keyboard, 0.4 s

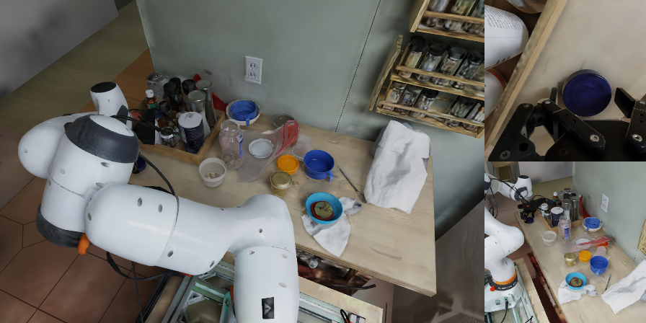R -390 840 686, 0 100 0, 17 0 -99, 79. Camera 854, 0 77 64, 100 0 0

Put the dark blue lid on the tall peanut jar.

> x53
